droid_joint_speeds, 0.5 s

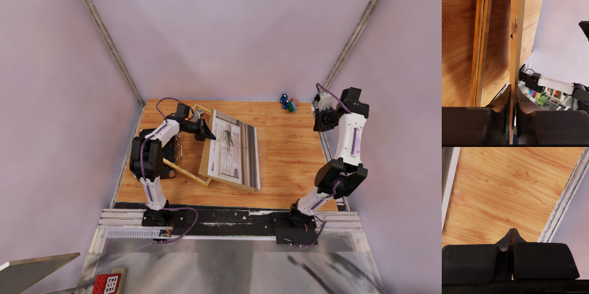R joints -21 97 104 -70 -22 -35, 364 -400 239, 53 20 -83, 33 -94 -1, 0. L joints -12 110 82 -32 56 -34, 366 74 153, 10 -87 -48, 5 -48 88, 6. Camera -167 14 959, 51 2 -86, 1 -100 -2

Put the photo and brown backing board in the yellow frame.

[0.00, 0.00, 0.00, 0.00, 0.00, 0.00, 1.00, -0.17, 0.20, -0.37, 1.23, -0.08, -0.67, 1.00]
